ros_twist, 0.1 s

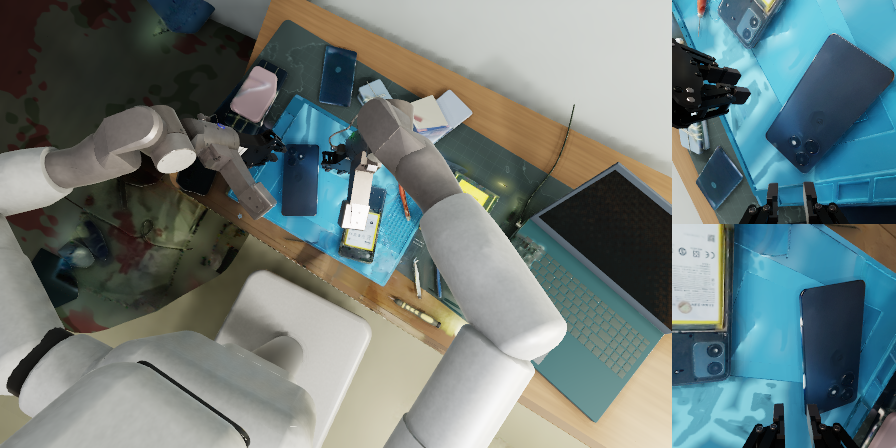R 468 47 72, -5 33 -94, -32 89 33, 19. L 436 162 104, 41 -34 -85, -73 44 -52, 21. Camera 220 -79 892, 17 8 -98, 44 -90 0

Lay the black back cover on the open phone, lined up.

right_twist: {linear: {x: -0.010, y: 0.042, z: -0.019}, angular: {x: 0.07, y: 0.04, z: -0.07}}
right_gripper: {position: 0.019}
left_twist: {linear: {x: -0.022, y: -0.008, z: -0.051}, angular: {x: 0.20, y: 0.05, z: -0.52}}
left_gripper: {position: 0.020}
